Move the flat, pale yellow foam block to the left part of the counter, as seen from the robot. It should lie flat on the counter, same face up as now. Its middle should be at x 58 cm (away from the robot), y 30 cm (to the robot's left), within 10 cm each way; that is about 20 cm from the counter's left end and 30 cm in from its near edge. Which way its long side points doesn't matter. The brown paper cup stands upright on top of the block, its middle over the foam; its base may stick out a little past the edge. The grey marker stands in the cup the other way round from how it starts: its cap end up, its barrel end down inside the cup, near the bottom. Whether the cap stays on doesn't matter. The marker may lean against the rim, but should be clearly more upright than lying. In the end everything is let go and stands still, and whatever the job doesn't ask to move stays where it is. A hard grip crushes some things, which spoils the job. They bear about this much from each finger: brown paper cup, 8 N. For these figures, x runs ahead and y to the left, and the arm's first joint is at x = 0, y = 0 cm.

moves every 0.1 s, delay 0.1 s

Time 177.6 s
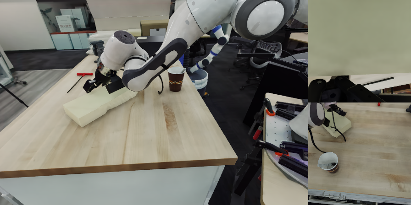C534 R425587407442576530446492416087e568502367

R534502476495501490500
R533501476495501490500
R534501477495501491500
R533501477496501491500
R533501476496501491500
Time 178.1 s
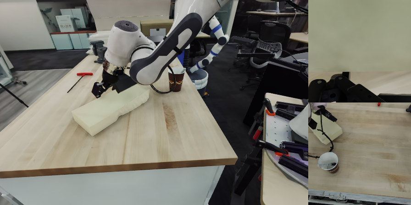C534 R442587395457587524443495418087e573483363

R533502476496501491500
R533501476496501491500
R533501477496501491500
R530500478496501492500
R527500480496501493500
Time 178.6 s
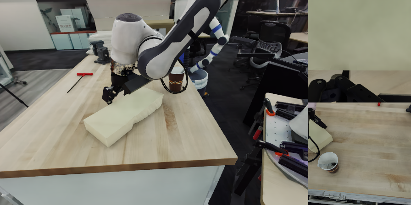C534 R459588382473594519441499420087e578472360

R519500487497501495500
R512500493499500497500
R505500498
R502500500
R500499500
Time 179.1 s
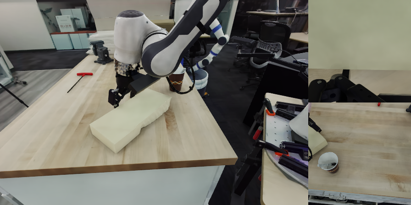C534 R466588377479597516440500420087e582467359

hold
R499485501
R499471502
R512460510497500496500
R526460517494499492500
R539466527491498489500
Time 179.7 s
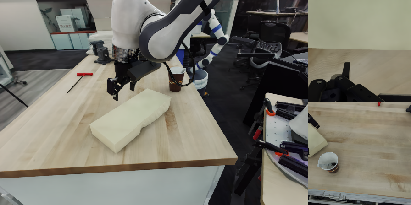C534 R469576380483597514440501420087e586462360

R545471528490498487500
R547474528490498486500
R545472528490498487500
R545471527490498487500
R546472528490498487500
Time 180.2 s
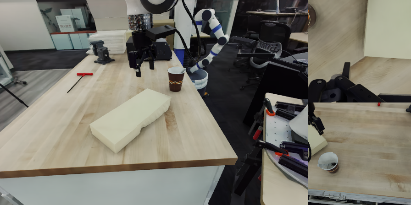C534 R493560396507600497443501418087e597454367

R546474529490499487500
R546476530490499487500
R546484531490498487500
R545492531491498487500
R532498523493499491500
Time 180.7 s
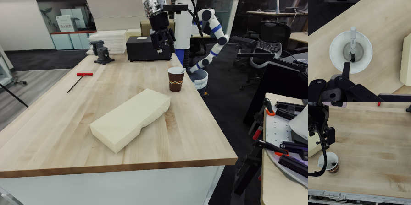C534 R518548413532593480446501416087e600454374

R521498515496499494500
R508497504
R502499501
hold
hold
